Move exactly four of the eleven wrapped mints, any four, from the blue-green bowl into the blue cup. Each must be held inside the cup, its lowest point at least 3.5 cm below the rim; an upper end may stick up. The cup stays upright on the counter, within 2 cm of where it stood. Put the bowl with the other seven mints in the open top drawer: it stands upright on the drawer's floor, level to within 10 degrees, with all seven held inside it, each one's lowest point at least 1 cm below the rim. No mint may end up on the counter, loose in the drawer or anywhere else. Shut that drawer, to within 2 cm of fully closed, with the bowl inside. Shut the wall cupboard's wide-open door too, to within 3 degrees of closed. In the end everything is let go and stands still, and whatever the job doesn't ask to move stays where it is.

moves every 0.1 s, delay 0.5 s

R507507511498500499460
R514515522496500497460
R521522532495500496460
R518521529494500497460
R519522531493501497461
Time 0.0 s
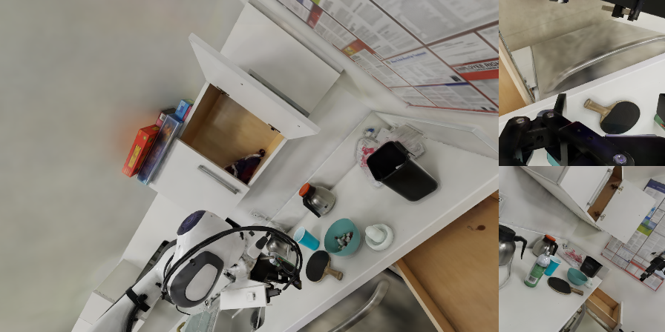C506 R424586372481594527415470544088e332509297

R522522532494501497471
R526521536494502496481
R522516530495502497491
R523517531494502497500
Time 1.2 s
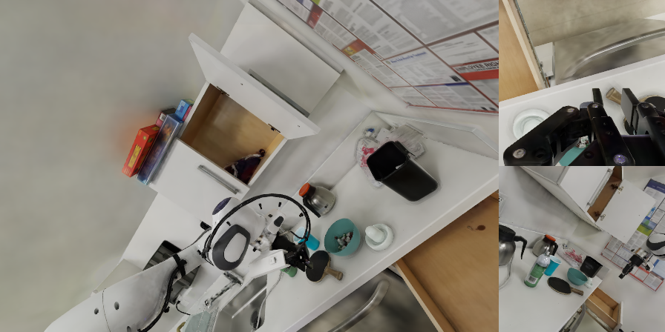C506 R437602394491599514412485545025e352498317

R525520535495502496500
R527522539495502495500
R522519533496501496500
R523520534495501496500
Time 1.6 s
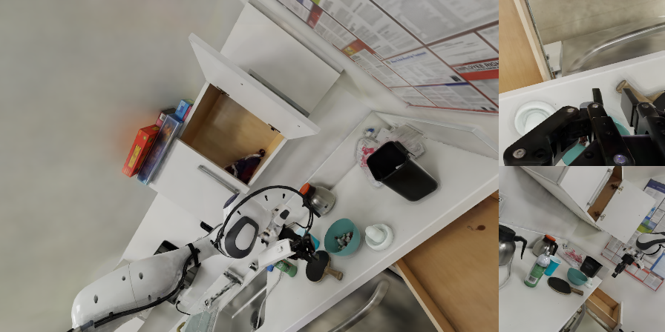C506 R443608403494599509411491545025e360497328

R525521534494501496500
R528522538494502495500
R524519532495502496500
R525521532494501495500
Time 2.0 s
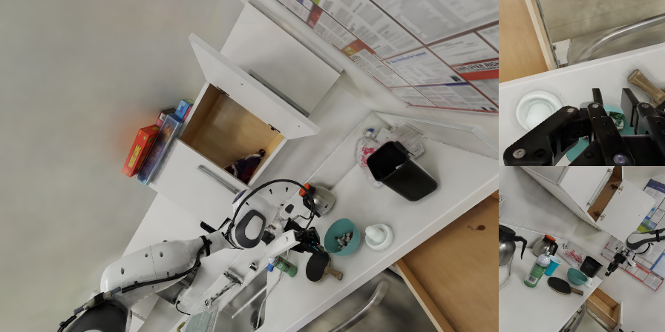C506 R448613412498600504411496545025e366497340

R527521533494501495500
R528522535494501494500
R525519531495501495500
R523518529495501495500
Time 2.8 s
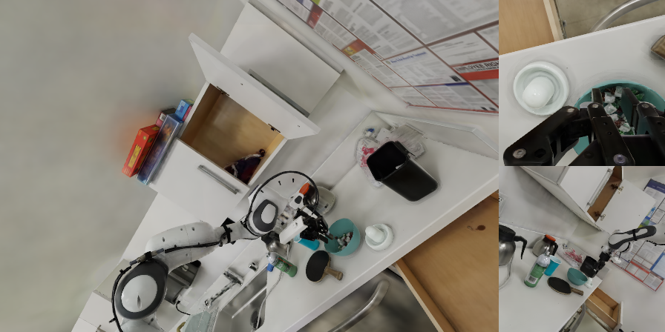C506 R458625430504600494411506545025e377504362

R511506512497501498500
R509505510497501498500
R508504508497501498500
R507504508497501499500
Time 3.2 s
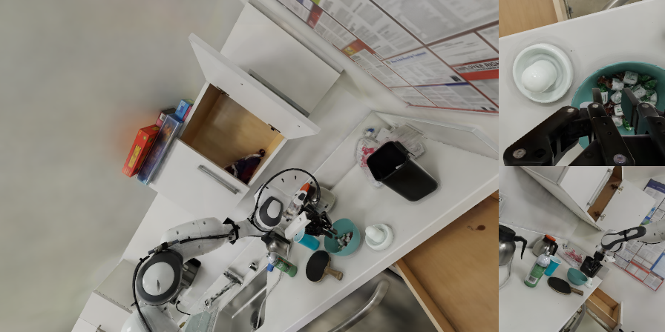C506 R463630437508599491411511544025e381509370

R506504508497501499500
R505502506497501499500
R503501503497501499500
R501500501497502500500
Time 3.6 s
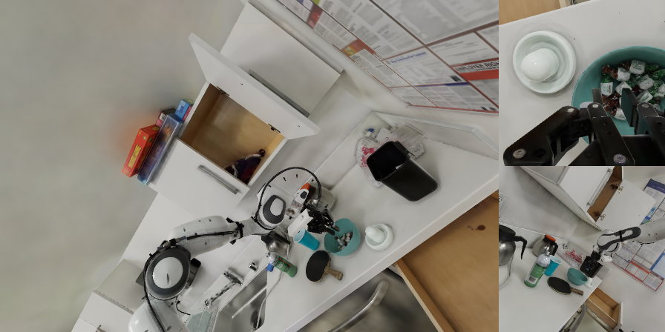C506 R466632441510599490411513544025e382512375

R500499499497502500500
R500498499497502500500
R500498499
hold
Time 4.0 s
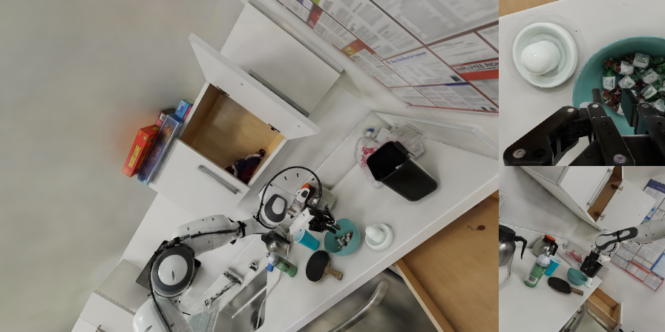C506 R467634443511599489411515543025e383514377

hold
hold
hold
hold
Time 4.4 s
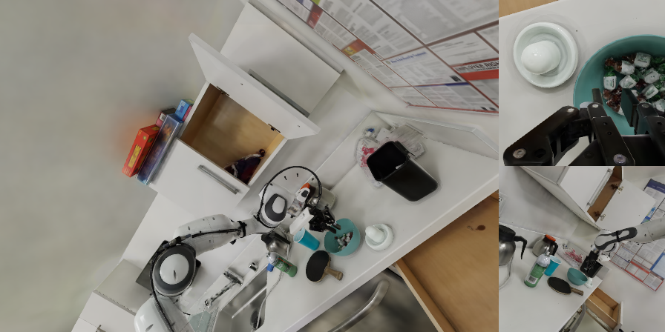C506 R468634444511599488411515544025e384515378

hold
hold
hold
R501513500
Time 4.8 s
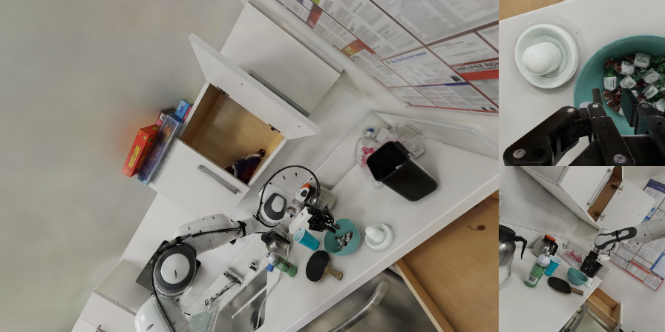C506 R468634444511598486412516544025e384515378

R501526501
R502535501
R503537504
R504534505
R504523506503500499500
R504517507503500499500
R504513507504500499500
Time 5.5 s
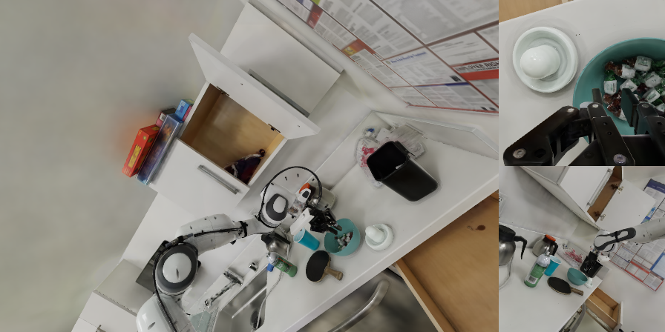C506 R467636443510598485412516545025e384516379

R503512507504500499500
R503512506504500499500
R502512506504500499500
R502512506504500499500
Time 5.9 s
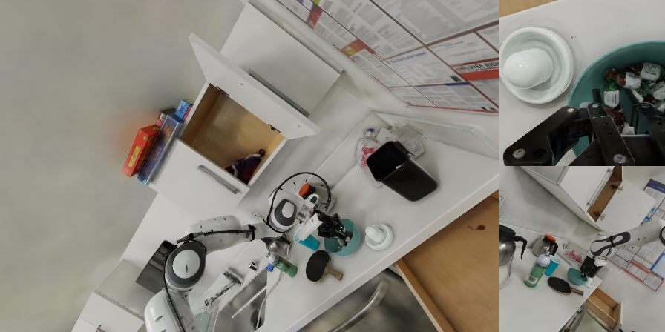C506 R467646442510598483412516544025e387520383

R502512506504501499500
R502511506503501499500
R502508506503501500500
R502505506504500500500
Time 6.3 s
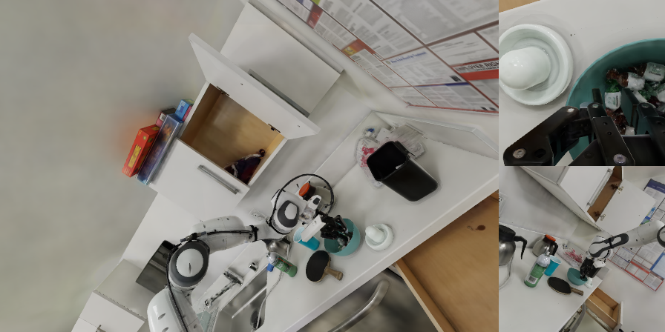C506 R468649443510598483411517543025e388522384

R502503506504500500500
R502502506504500499500
R501501506504500499500
R501501506504500499500
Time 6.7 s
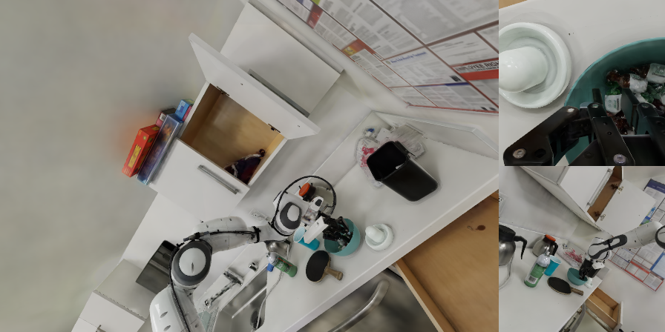C506 R468652443511598483411517543025e388523385

R500502504
R499502501
R498502499
R498501498
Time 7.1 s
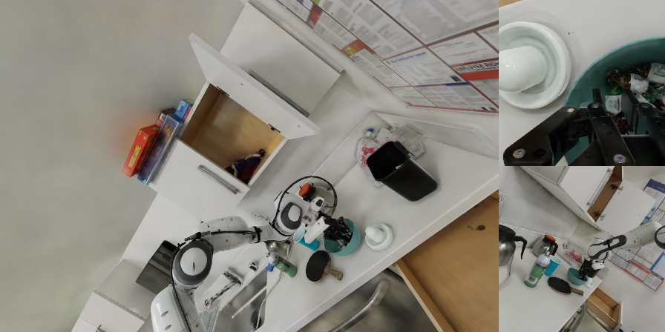C506 R468653443511598483412517543025e389523385

R499499498
R499498498
R499498499
R499498499
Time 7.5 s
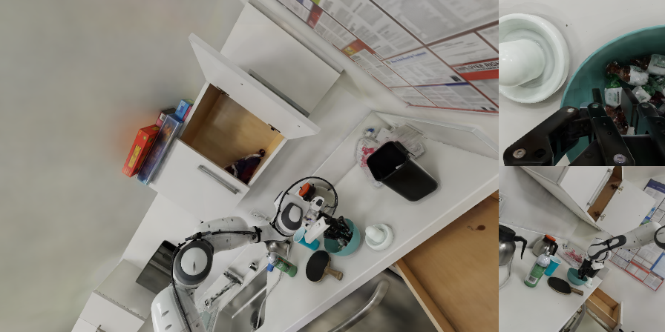C506 R469653445511598486412516545025e389524385

R500498499
R500498499
R500498499
R499502499
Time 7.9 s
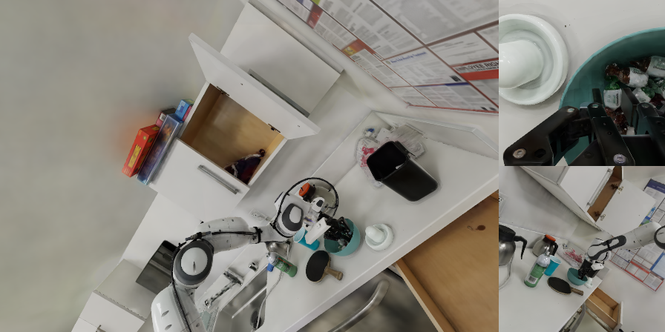C506 R469654445511598487412516544025e389524385

R499505499
R499508499
R500510499
R500512500
R501513501
R502513502
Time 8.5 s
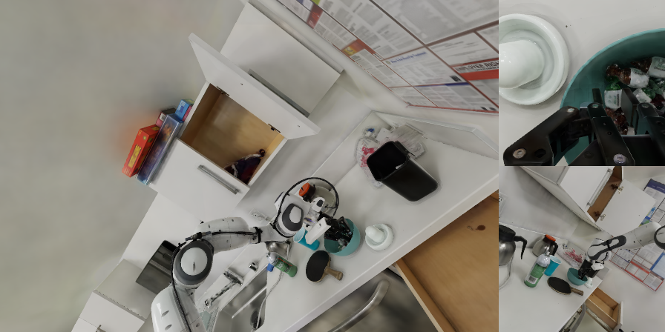C506 R469654444511598487412516544025e389524385

R502511502
R502510502
R501509502
R501509502
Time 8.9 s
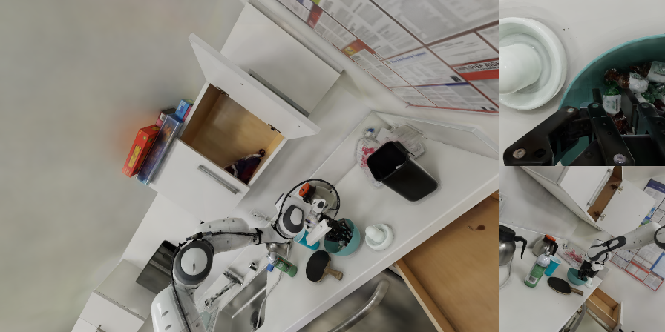C506 R468655444511599487412516544025e389524385

R501509501
R501509501
R501508502
R502505503
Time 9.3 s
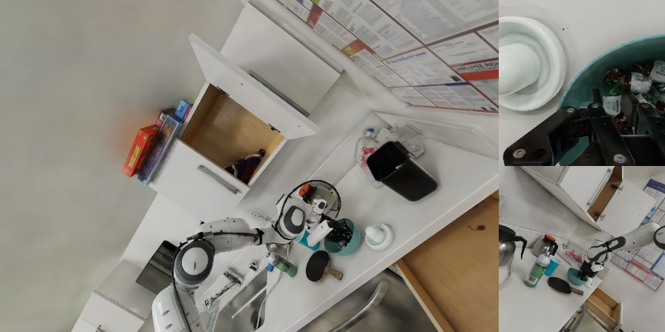C506 R468656444511599487412516544025e389524386

R503501503
R503499503
R502499502
hold
hold
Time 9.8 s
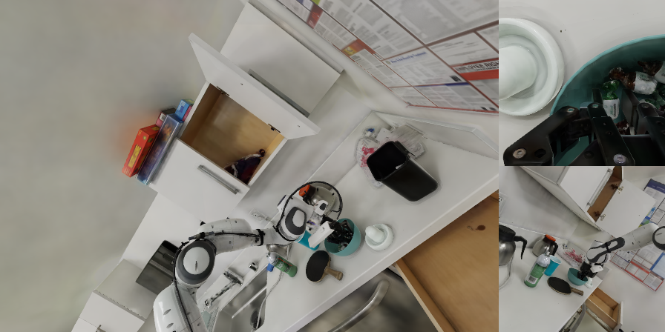C506 R468658443511598487412516544025e389525386

hold
hold
hold
hold
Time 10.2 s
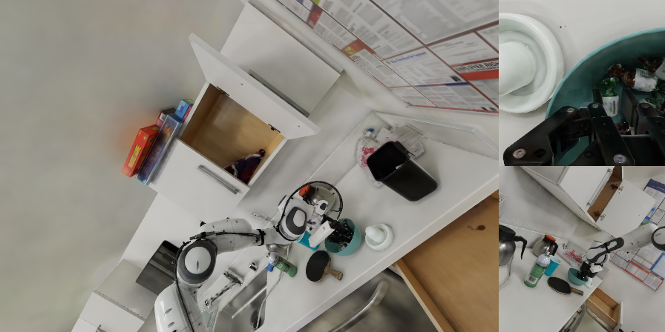C506 R468659444512598487411516544025e390526387

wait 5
R499499499499501501475
R499499499499501501475
R500499500500501501478
R500500500500500500484
R499501500500500500484
R499501500500500500484
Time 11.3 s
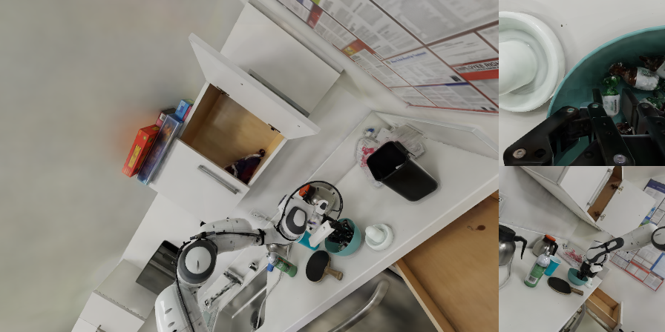C506 R469659444512598487412516544025e390526387

hold
hold
hold
hold
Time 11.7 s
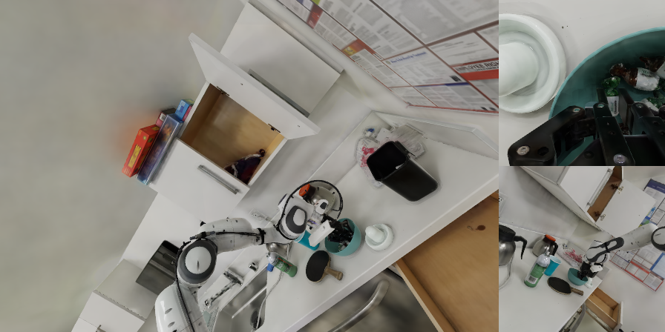C506 R469658444511598486412516544017e390526387

R499476501
R499452503
R494431513508500502490
R489418522515499504490
R483416529521498506490
R478420530524497507490
R481446517517497506490
R485470504510497503490
R489490496504497502490
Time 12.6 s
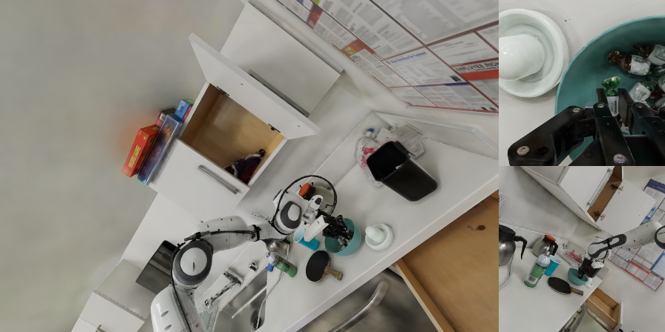C506 R469648448510599490412514546017e388522384

R491500494501497501490
R494502495
R495500496
R497498497
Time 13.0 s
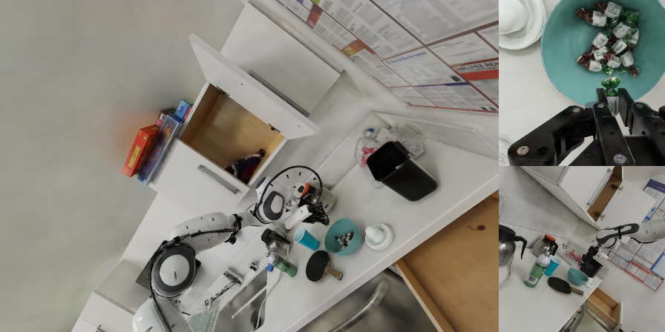C506 R466628457505599509412500547017e385514375

R498497498
R499497499
R500498499
R501499500
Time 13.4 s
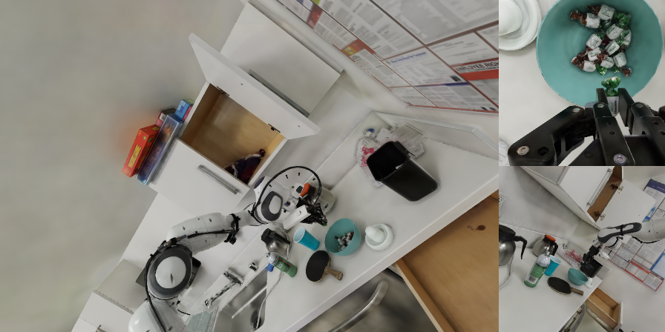C506 R464626457503599511412497547017e385512373

R502500501
R502501501
R502501501
R501501501
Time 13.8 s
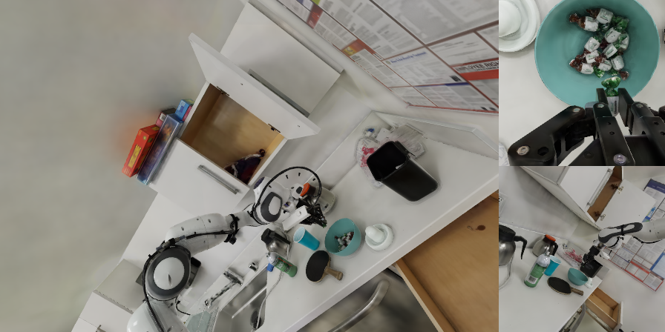C506 R463625456502599512411497545017e384511372

R501501501
hold
hold
hold
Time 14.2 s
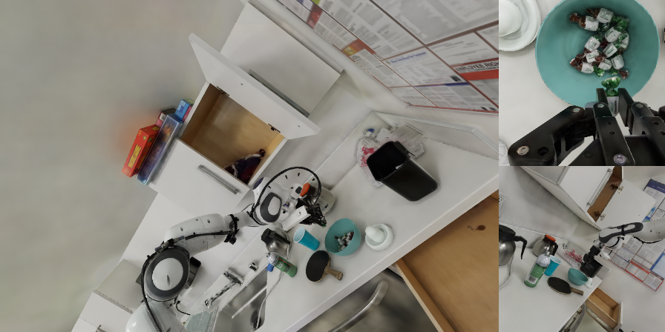C506 R463625456503599512411497545017e384511372

R491500512501502499490
R482498523502503498490
R472497533502505498490
R465496538502506498490
R464496539502507498490
R466495536501507497490
R469495534501507497490
R470495533500507496490
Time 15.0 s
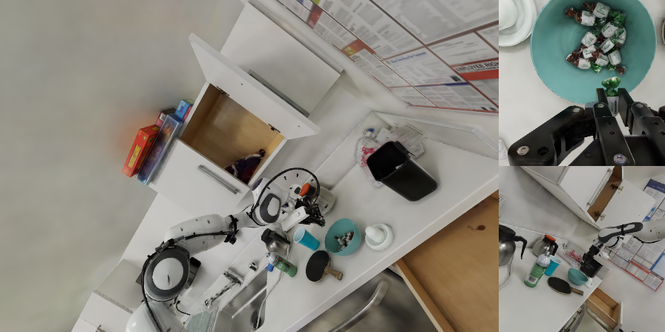C506 R462625458504599513411497545017e383511372

R471495534500507496490
R472495535500507496490
R473495537501507496490
R474495538501507495490
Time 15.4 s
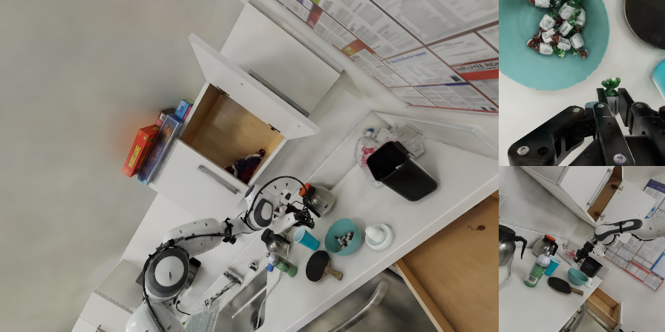C506 R451624470505598517412496548017e380511374

R475498539501508495490
R475501540501508495490
R479503537500507495490
R486516529500506496490
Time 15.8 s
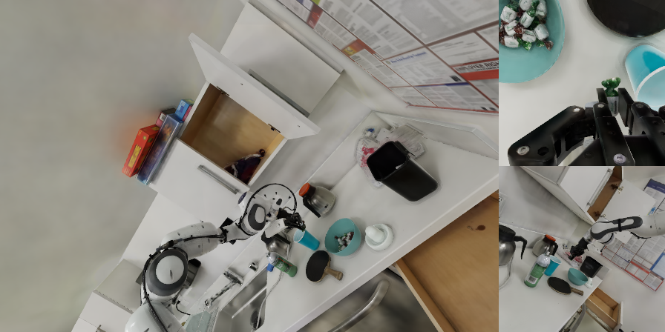C506 R439622482508598519415497553017e375511377

R493528523499505496490
R501537514499504496490
R505538509498503496490
R507534506498503497490
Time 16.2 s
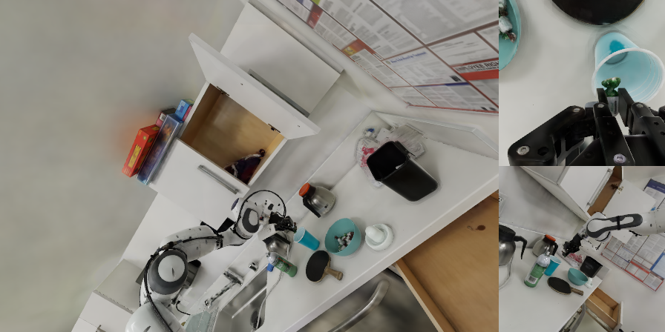C506 R430620491511597521418497557017e372512379

R507522504498503497490
R506517504499502497490
R505513505499502497490
R505513504499502497490
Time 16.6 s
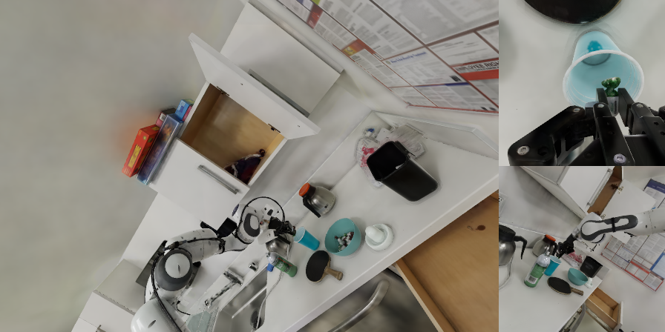C506 R423627497513597522419497559017e371515384

R504514504499502498490
R504514503499502498490
R503513503499502498490
R503513503499502498490
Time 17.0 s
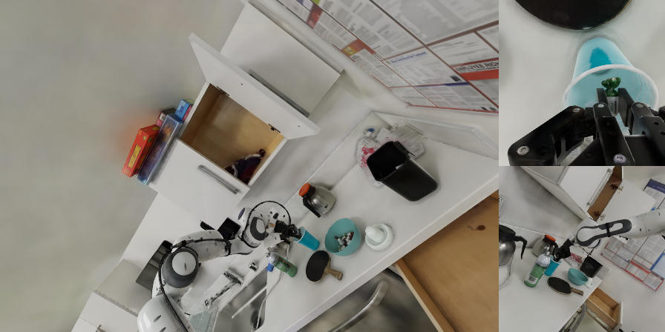C506 R424634497513597521420498560017e372518388

R503512503499502498490
R503509503
R502506503
R502504503
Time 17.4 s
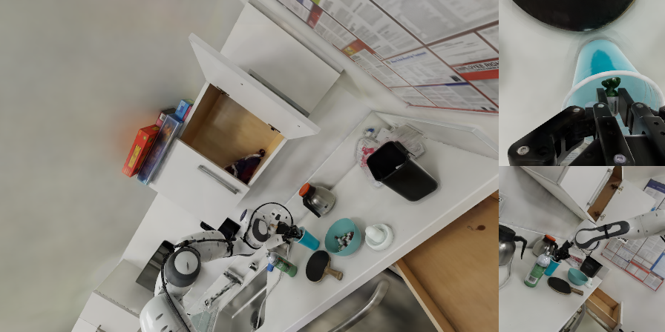C506 R424637497514597521420498560017e372519389

R502503503
R502503503
R502503503
R502503503
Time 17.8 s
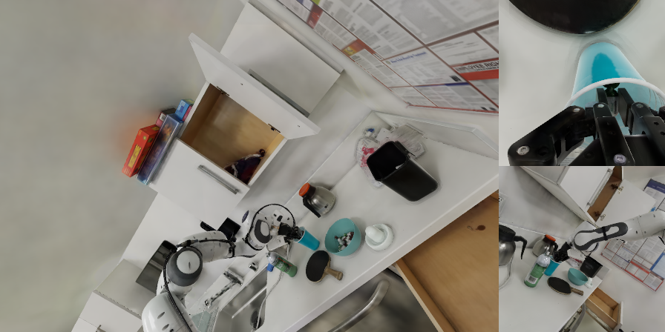C506 R424640497514597521420499559017e372521390

R503502503
R503501503
R502500502
hold
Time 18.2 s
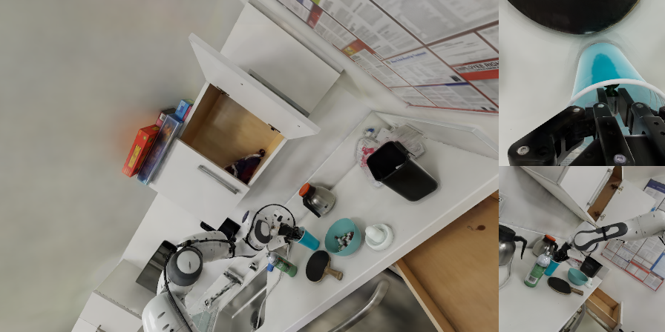C506 R424640497514597521420499560017e372521390

hold
hold
hold
R499500498
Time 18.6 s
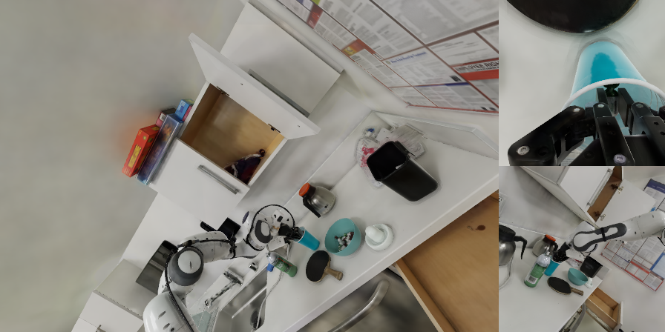C506 R424641498516597521421500561017e372521391

R499500498
R499500498
R499500498
R499500498
R499500498499500501514
R499500498499500501511
R499500498500500500511
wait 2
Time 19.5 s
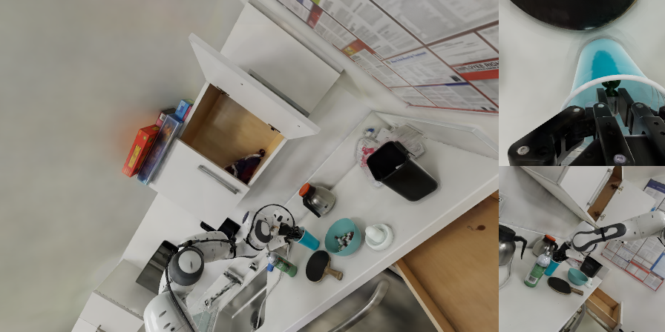C506 R425641499516596521421500561017e372522392

hold
hold
hold
hold
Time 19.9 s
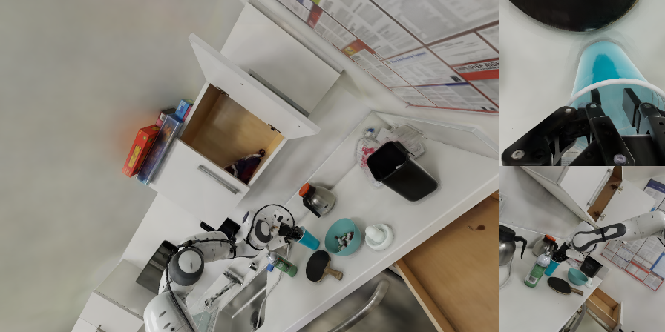C506 R425641498516597520421500561028e372522392

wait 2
R500480499
R500461500
R502446496
R503438491499501501500
R511453478497506503500
R518472468496510505500
R522490463495513506500
